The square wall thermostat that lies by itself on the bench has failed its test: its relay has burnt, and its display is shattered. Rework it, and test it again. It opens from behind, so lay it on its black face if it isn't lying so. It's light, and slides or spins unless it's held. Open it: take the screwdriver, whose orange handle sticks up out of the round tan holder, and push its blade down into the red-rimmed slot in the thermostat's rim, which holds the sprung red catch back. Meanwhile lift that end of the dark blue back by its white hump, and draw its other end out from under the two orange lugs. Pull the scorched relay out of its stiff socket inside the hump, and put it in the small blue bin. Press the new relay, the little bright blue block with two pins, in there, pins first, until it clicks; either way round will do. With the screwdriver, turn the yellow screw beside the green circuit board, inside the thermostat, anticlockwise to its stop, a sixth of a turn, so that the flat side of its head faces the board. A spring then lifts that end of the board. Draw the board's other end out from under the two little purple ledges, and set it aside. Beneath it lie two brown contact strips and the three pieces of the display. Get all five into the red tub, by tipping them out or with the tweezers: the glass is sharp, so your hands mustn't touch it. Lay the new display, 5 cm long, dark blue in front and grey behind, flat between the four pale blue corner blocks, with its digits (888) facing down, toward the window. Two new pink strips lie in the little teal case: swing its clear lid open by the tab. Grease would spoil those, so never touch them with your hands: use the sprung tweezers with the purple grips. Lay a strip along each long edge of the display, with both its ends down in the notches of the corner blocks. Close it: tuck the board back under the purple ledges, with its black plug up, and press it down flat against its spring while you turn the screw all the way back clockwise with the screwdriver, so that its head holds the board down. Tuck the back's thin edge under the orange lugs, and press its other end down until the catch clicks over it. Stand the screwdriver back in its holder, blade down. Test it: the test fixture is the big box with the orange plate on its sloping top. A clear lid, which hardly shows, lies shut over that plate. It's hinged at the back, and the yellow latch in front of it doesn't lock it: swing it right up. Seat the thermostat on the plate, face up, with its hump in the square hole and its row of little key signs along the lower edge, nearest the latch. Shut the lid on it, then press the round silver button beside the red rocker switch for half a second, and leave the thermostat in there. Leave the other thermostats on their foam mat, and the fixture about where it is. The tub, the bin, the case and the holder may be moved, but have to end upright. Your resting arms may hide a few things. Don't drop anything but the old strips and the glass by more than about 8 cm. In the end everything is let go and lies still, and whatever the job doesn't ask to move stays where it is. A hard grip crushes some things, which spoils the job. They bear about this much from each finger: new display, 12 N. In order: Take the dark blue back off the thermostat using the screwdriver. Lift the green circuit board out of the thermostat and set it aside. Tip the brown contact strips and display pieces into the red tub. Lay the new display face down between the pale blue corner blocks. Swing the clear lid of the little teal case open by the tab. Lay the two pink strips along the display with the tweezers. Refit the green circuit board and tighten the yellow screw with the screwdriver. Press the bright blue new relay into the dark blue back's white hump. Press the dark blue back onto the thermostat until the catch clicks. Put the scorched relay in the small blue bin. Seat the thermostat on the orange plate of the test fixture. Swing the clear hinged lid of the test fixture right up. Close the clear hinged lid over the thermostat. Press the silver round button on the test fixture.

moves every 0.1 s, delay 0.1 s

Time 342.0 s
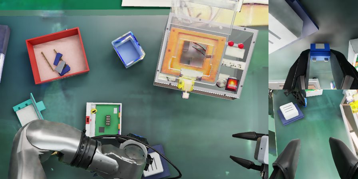C581 R555684247419556519523501597041e578635200 L505713252512594533405501531026e458656251

L504480513483489491490
L507490516476485487490
L508497516472481485490
L509496515472479484490
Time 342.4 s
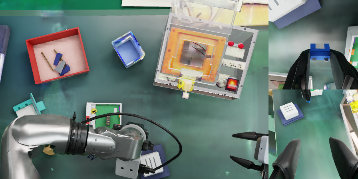C581 R555684247419556519523501597041e578635200 L505708257516597516402513517026e455652253

L512493509473478482490
L512492506473477482490
L512490501474476482490
L514488500474476483490
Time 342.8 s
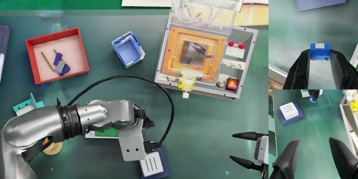C581 R555684247419556519523501597041e578635200 L508707260532594491406530484026e452652252

L515487497475475483490
L516487497476474484490
L516488496476473485490
L516489497476472486490
